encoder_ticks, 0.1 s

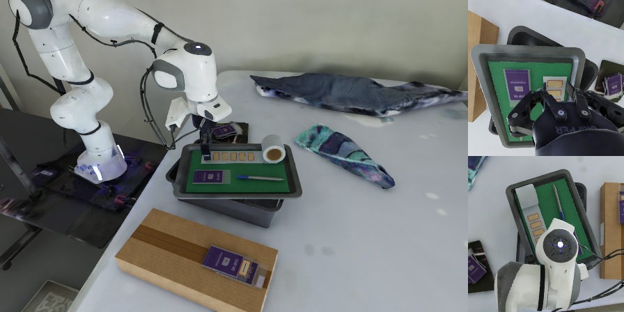R joints 3 -8 -7 -131 1 123 -26, 496 -28 146, -1 3 -100, -35 94 3, 53. Camera 805 -671 714, -25 73 -64, 95 32 0
2087,1957,1965,562,2061,3450,1754,53

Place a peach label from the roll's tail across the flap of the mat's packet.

2086,1952,1970,560,2039,3450,1781,52
